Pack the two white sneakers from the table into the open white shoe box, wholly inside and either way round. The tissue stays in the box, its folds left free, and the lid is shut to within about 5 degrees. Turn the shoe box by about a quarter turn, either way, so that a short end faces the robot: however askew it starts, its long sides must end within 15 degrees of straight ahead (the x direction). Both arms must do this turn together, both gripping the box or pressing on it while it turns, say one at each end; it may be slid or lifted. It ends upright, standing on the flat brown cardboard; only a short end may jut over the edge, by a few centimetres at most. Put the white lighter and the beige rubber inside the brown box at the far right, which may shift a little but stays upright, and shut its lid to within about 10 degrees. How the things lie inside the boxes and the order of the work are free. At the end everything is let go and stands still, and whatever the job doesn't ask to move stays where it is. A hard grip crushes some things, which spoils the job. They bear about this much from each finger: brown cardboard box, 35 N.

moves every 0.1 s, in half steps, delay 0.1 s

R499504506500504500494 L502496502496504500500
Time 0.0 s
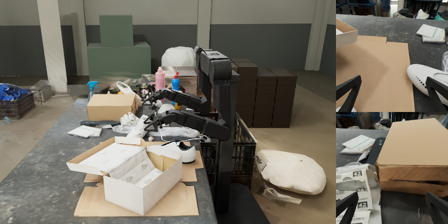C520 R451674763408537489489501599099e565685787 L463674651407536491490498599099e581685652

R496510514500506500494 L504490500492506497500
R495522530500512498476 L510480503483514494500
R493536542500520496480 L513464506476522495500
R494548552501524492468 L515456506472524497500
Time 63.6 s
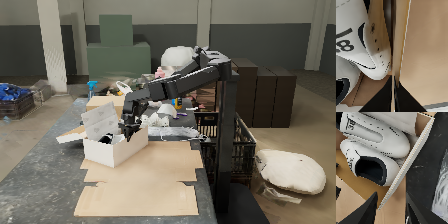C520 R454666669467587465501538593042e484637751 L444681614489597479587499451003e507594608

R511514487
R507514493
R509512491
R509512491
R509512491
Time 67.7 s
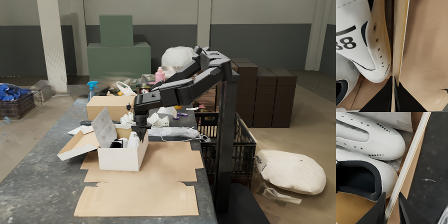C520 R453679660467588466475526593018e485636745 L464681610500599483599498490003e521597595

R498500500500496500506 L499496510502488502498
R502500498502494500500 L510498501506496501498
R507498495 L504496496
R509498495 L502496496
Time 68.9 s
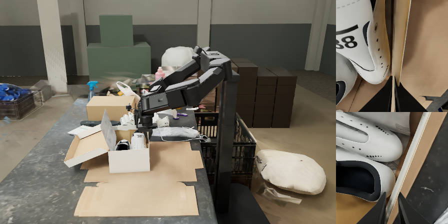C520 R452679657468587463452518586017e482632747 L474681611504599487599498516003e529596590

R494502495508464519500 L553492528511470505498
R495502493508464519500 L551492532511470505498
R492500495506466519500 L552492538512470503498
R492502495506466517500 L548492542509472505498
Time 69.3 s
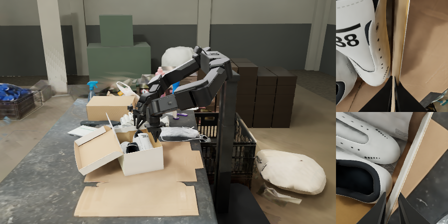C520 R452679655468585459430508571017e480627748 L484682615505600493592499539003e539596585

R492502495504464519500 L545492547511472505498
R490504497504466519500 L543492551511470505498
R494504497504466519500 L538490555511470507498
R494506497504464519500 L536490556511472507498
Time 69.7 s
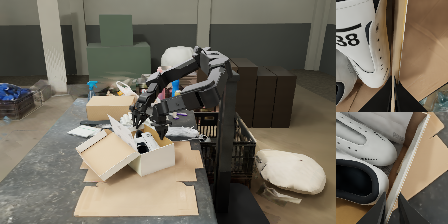C520 R451678652469582452414497551017e478623749 L492682622502600498579499561003e546596583

R494506495502464516500 L532490558511472507498
R492508497502466518500 L528490559511472509498
R492508497502468516500 L521490563511472509498
R496510500500468514500 L521488563509472509498
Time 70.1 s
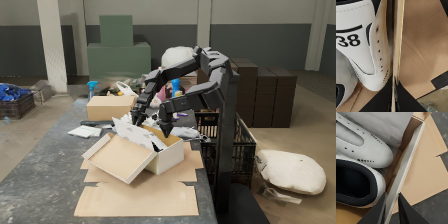C520 R450678649473579444405487528017e477619749 L497682631498600502562500578003e548598582

R494510499500470514500e498496502 L515490564509472509498
R490510501500470514500e500496500 L511490568509472509498e483534506
R486510500497472512500 L498488568507472511498e472540513
R488510499499472512500 L496486570509474513498
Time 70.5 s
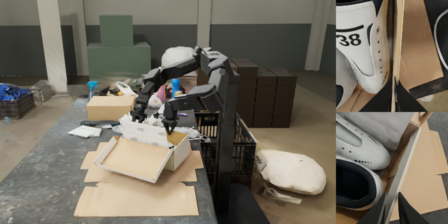C520 R450677647480574436403478505017e477617749 L501682640493600503540500591003e546602583

R488512499499472512500 L492488572507474513498
R490512497499474512500 L491490567507474511498
R490512503501486508506 L492490551507488509498
R492512501501486506500 L491490543505492509498
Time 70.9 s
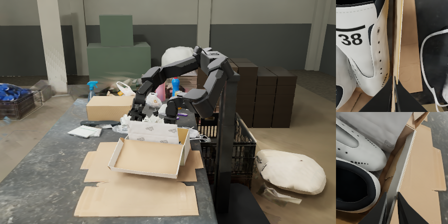C520 R449677645488570430405471487015e477613746 L499682650486599502519501598003e538611587

R496512500499482506506 L491490541503486506498
R492514501501486506500 L489490547505488509498
R494514503504490504500 L492490537505494507498
R496514504504492504500 L492488531505496507498
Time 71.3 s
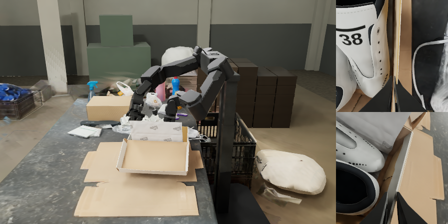C520 R449677644494567426408467478013e477611744 L498682655483599500508501600003e531616591

R498514504502492504500e503506492 L494490532505496507498
R498516504502490504500 L494490534505498507498
R498516504502492502500 L492490531503498506498
R498516504 L495492526504500504498
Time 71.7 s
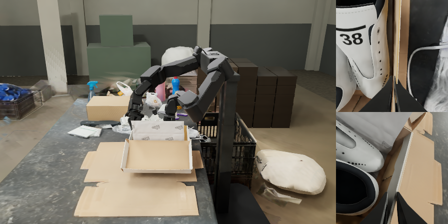C520 R448677643497567425411465473013e477611742 L497682657482598499501501600003e528619594

R498518504504496502506 L497494526504500504498e493522511
R500518504502494502500 L497496524504498504498e494526513
R499518506504496502500 L497496526506502503498
R499518508 L500494518504504500498
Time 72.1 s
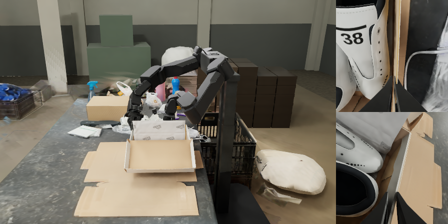C520 R448677642499565424411464471012e478610740 L496682659479598498497501600003e527622596

R501518508 L500494516
R501518508 L500494516504504502498
R501518508 L500494516504504502498
R501518508 L500494516504504502498
R501518508 L500494516
R501520508 L500494514
R501518508 L501494512
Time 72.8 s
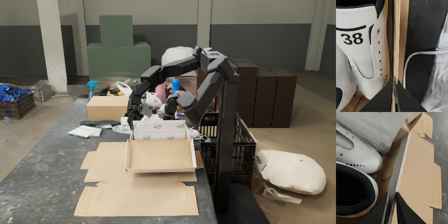C520 R448677642499565424412464471012e478610740 L495682659479598499497501600003e526622596

R501518508 L503496512
R501516508506498501527 L503496512504504500528
R501512508506498501527 L503494512504504500528
R500502502502500502517 L502496504502502500521
R508504503 L503504492498498500504
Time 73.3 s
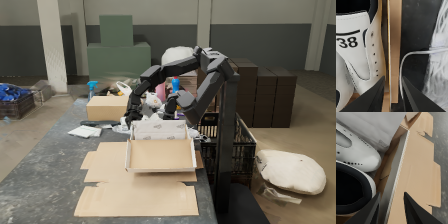C520 R447677643498566425412463470035e478610740 L495680662478598502499498600027e526623597

R505496507 L503494490
R505488511 L503484492
R504466517 L503460494
R497448526 L501442492
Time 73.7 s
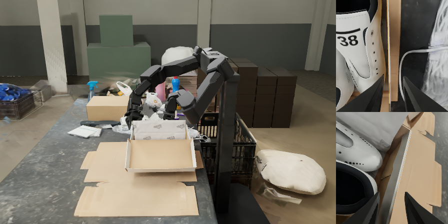C520 R449677643498568427412464469037e477609741 L496678662479598501499498600029e526621596

R486436537498504498500 L512446483501504506500
R485436543500506496500e483484566 L528462467501506510500
R490452553503510494507e484498575 L548482445503504512495
R492462555501516490507 L555490444504506515495
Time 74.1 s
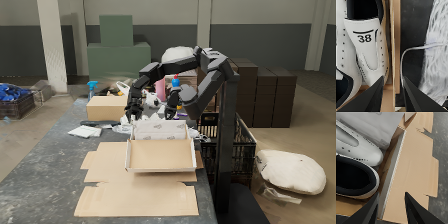C520 R447668650497571429410468472038e475606750 L498669659473596504503497600028e530615592

R495476566503518488509 L563498439503504512493
R492480570504518486506 L559494438502504514500e649468446
R494482572504518486509 L561494438502506514494e652442456
R492484572506520487506 L562496434502504514500
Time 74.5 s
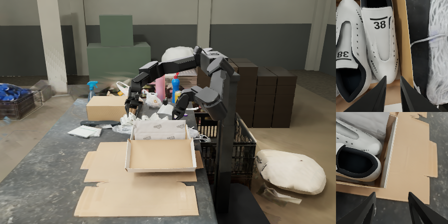C520 R445664663494574433404478484049e473606764 L508668650461592511511493599020e555609582

R496486570506520487509 L556492430500502514494
R496486570506520487506 L554492430498502514500
R498486570506518487509e508514569 L558496430497504512495
R494488572506518487506e511516568 L561504424497502510500
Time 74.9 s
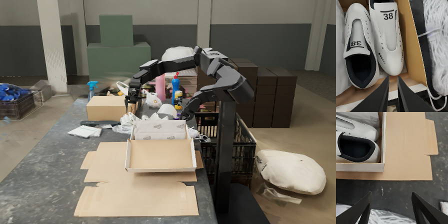C520 R443662676492579440401488498059e473606776 L518664642448583519520490597012e577587579

R497488566502520484508 L560510414495500508500
R495490566505520489506 L560512410495500508500
R497490548503512492505 L554514409495498509500
R501490530500506496500 L553520407493494507500
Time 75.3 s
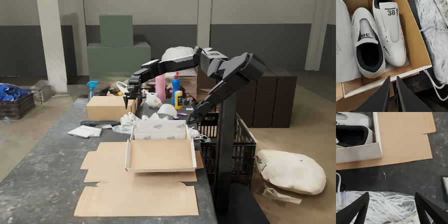C520 R442661689492583445401498512068e474608786 L528663633440575527527488595009e585566584

R500492516 L546522409493494505491
R501492510 L544522408493492505491
R497494508 L539526404493490505500
R497494508 L537530405496488504500
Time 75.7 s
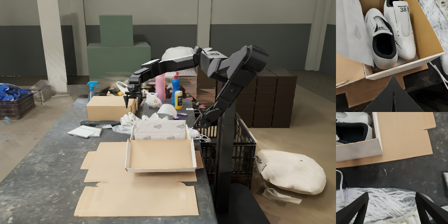C520 R442660691492584446401500513069e475607788 L535665621433569527526488596000e587560586

R497494508 L531532403493486505500
R497496506 L531534403493486505500
R500498504 L528536409498488504500e483520490
L526538414500488504500e479530486
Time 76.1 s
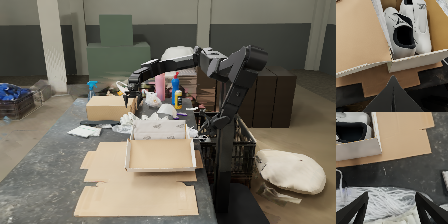C520 R442660691492583445401499514069e475607789 L539669607426564522520489597000e586562585

L528540413498488504500
L528536413497486506500
L525540420497486506500
L520542430497486506500
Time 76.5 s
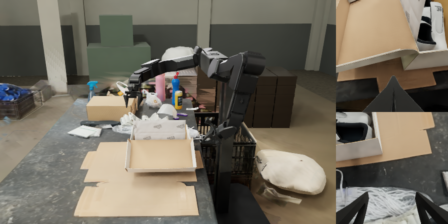C520 R442660692492583445401499514069e475607789 L542674594420558517512487598000e583568583

L510548449499486510500
L504552462499486512500
L498560486502486514500
L492558497500488514500
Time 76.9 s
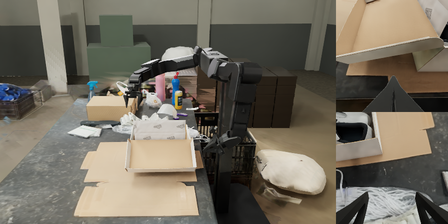C520 R442660692492583445401499514069e475607789 L543682587413549510503485599000e579580580

L496544502501492508500
L496532500499494508500
L497528492497492508500
L498532500499494506500
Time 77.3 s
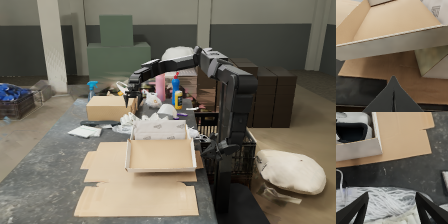C520 R442660692492583445401499514069e475607789 L540689588408540505498484599000e575591578

L500528502500496504500
L504524496498496502500
L505518492
L505520494498496500500
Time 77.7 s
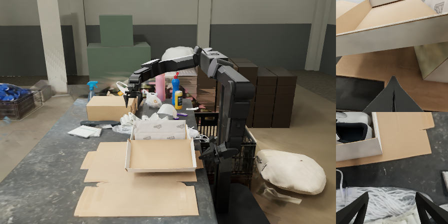C520 R442660692492583445401499514069e475607789 L538693590407536502496482598000e573598578

L503518492498496502500
L504522498498498502500
L505516494
L509512493
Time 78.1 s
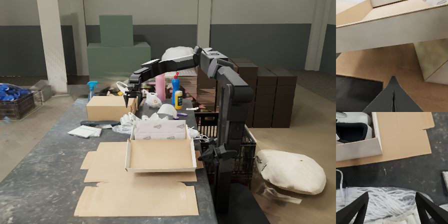C520 R442660692492583445401499514069e475607789 L537695591406533500494482598000e572601578

L509506487
L509506487
L509506489
L509506489
L507504493
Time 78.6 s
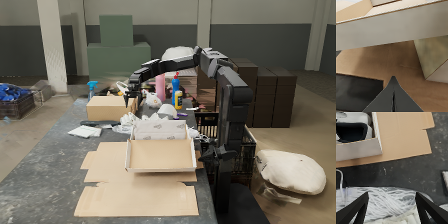C520 R442660692492583445401499514069e475607789 L538696590406533500494482598000e572602578

L502502496
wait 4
L492500499
L484498498
L464494494
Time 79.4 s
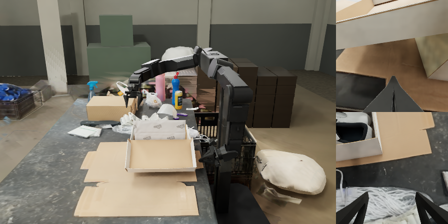C520 R442660692492583445401499514069e475607789 L539697590406535500493483598000e572602578

L447490492
L427482488499498508500
L427482488499498506500
L441470483499502512500
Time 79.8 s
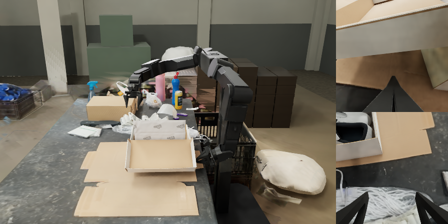C520 R442660692492583445401499514069e475607789 L531697588407537499492483598000e571601578

L453456475498506520500
L470444462493510523500
L477432451491512527500
L484422446489512527500
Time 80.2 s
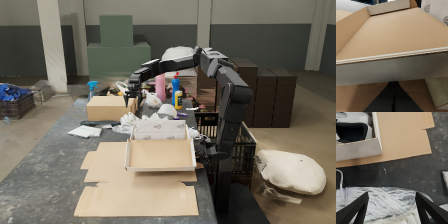C520 R442660692492583445401499514069e475607789 L524691586403526505500482598000e572600578

L484418442487512527500
L487416454487516525500
L490416461485518523500
L491410469486520519500
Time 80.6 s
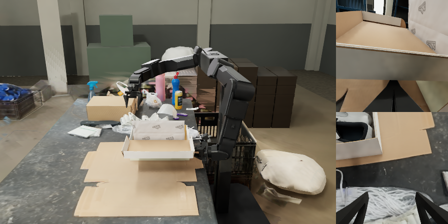C520 R442660692492583445401499514069e475607789 L523679581402510517516486598000e574594578

L495410473484522516500
L494406483484524514500
L493412493485524510500
L491412505485524508500
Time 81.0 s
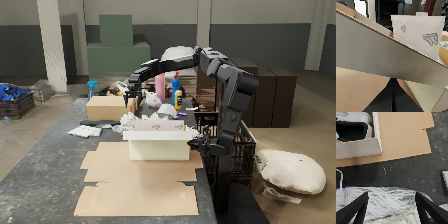C520 R442660692492583445401499514069e475607789 L523665581407505535535495593000e578586579

L492416517487526505500
L490418533490526501500
L489422541488528499500
L488426553488530497500
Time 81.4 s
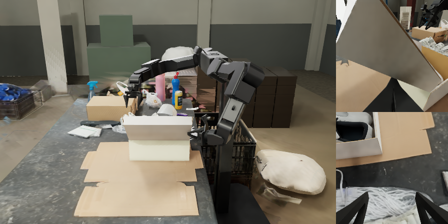C520 R442660692492583445401499514069e475607789 L523654585415511552553501585000e584576581

L486432555487528494500
L485442565485530492500
L484446569485530492500e518456518
L486454575485530490500e512462515
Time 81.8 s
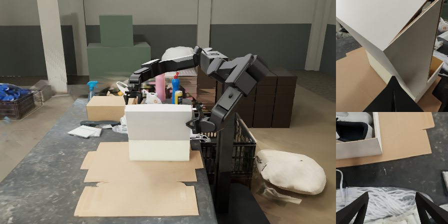C520 R442660692492583445401499514069e475607789 L521645595429525566568504573000e589568584

L493470580484530484500
L493478580483530486500
L493482582483528488500
L493490580483526488500
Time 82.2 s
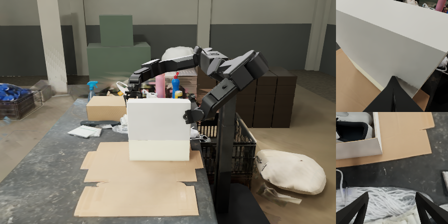C520 R442660692492583445401499514069e475607789 L518642608446542573581503559000e590564585

L495496584485526488500
L493506584485522490500
L492514590487522491500
L496520588487520491500
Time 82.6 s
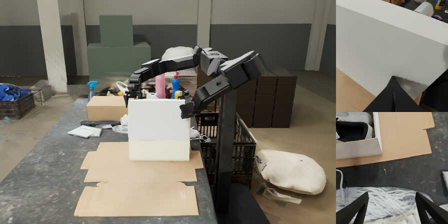C520 R442660692492583445401499514069e475607789 L517644620460558572588501548000e589565585

L493522582485518492500
L496528576485514492500
L492530574485512492500
L496534570485510492500
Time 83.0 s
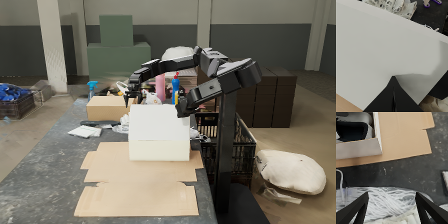C520 R442660692492583445401499514069e475607789 L515652632471571565591499541000e585573582

L492534570486510496500
L499534562490508497500
L498534558494508499500
L503536543494506497500
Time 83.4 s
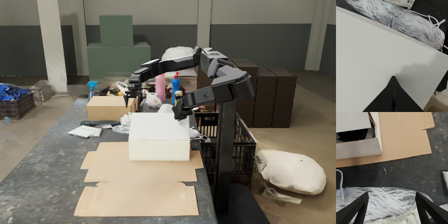C520 R442660692492583445401499514069e475607789 L512661641476579557592499539000e580586579

L502538538
L505540529
L507542527
L504542523
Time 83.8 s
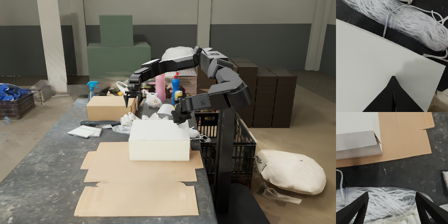C520 R442660692492583445401499514069e475607789 L511669647477580556592500538000e576596578

L506542523
L506534517
L507528513
L509524507
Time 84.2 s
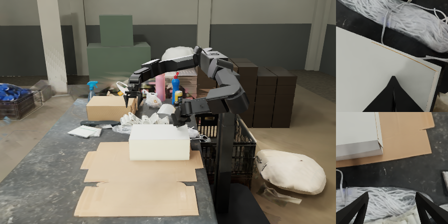C520 R442660692492583445401499514069e475607789 L511674650476579556593501537000e575602578

L509520505
L512508503e504512500
L510496503e506504501
L512472497498502496514
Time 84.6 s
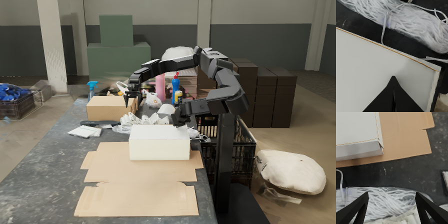C520 R442660692492583445401499514069e475607789 L511674650476579557592501538000e575602578

L515450492496504500507
L523444472496504504519
L527442457496502504513
L534450447492502501527
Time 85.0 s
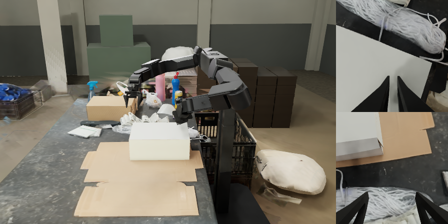C520 R442660692492583445401499514069e475607789 L514667647478578558592498538015e577594578

L540456450494502501519
L542460452494504501527
L546466451492504497518
L532474465494502497516
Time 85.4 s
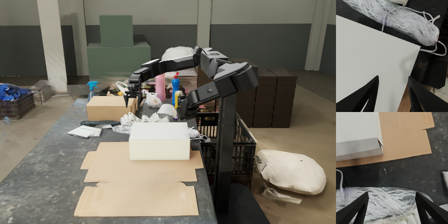C520 R442660692492583445401499514069e475607789 L520659638477578558592500538049e582575581

L521482474494500499507
L509490487
L505492491
L500490496
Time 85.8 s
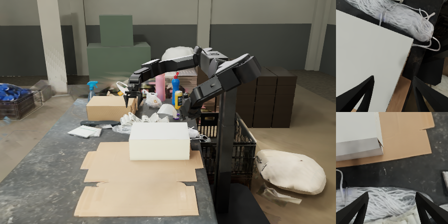C520 R442660692492583445401499514069e475607789 L524657635478579557592498538059e584567583

L500492496
L500492496
L500494496
L502496498
